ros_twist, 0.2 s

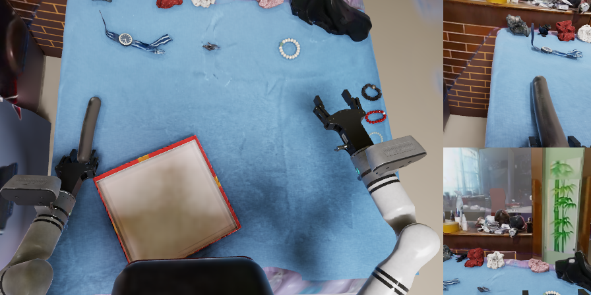R 421 -337 223, 94 22 -26, 23 -97 0, 64. L 346 226 30, 82 -12 -56, -7 -99 11, 45. Camera 142 1 851, 26 -14 -96, -4 -99 13

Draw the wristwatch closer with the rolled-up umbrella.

right_twist: {linear: {x: 0.000, y: 0.000, z: 0.000}, angular: {x: 0.00, y: 0.00, z: 0.00}}
right_gripper: {position: 0.064}
left_twist: {linear: {x: 0.009, y: -0.003, z: -0.017}, angular: {x: 0.03, y: 0.02, z: -0.01}}
left_gripper: {position: 0.000}
